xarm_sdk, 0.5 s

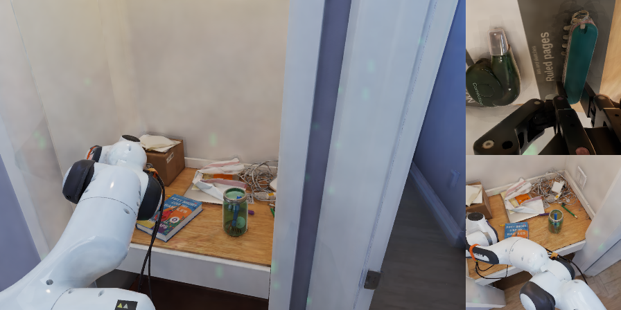R 458 671 28, -23 32 -92, -82 -57 1, 20. Camera -78 -345 761, 74 52 -43, 58 -82 0
arm.set_servo_cartesian([458.2, 671.2, 27.9, 179.5, 23.5, -55.6])
arm.set_gripper_position(198)

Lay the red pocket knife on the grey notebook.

arm.set_servo_cartesian([460.0, 674.6, 26.6, 180.2, 23.9, -55.5])
arm.set_gripper_position(4)
